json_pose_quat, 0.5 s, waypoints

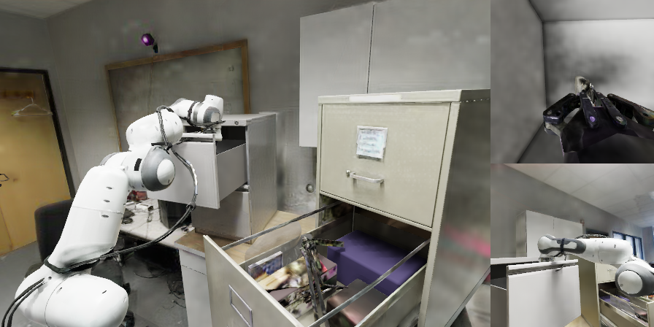R 662 213 453, -6 21 -98, 99 16 -2, 16. Camera -150 -576 768, 80 55 -25, 56 -83 -4
{"arm": {"position": [0.662, 0.213, 0.453], "rotation": [0.089, -0.645, -0.756, -0.060], "gripper": 0.016}}

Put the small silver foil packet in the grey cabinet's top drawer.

{"arm": {"position": [0.664, 0.209, 0.445], "rotation": [0.089, -0.651, -0.753, -0.044], "gripper": 0.000}}
